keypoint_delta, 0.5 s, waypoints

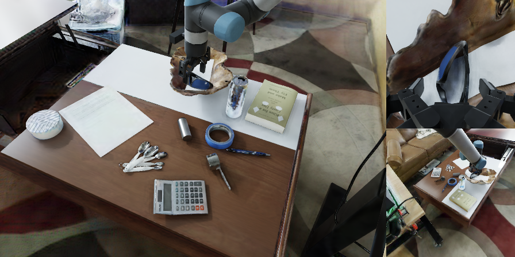R 22 605 765, 0 100 0, 65 0 76, 85. Camera 691, 2 76 65, 100 -3 0

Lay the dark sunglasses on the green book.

R502508498503499502497499495
